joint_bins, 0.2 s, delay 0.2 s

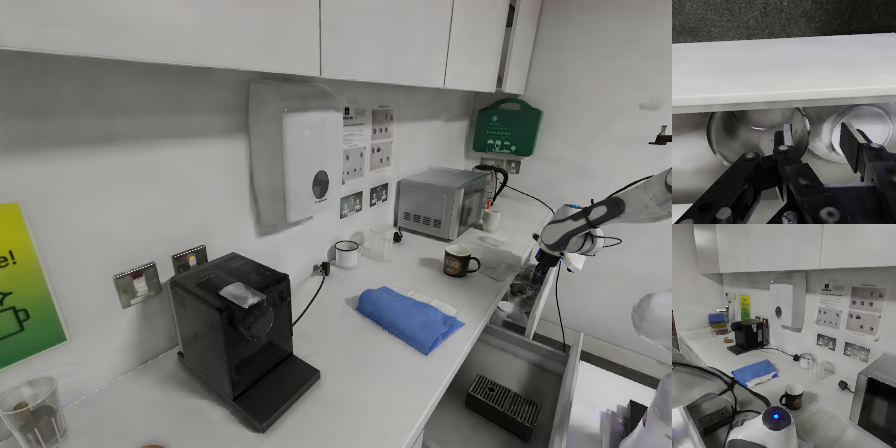R joints -97 38 39 -112 -23 146 -45, 348 -537 -68, 18 0 -98, 1 100 0, 41. Camera 230 783 594, 60 -72 -35, -76 -64 0

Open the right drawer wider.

127 128 129 128 129 128 128 118
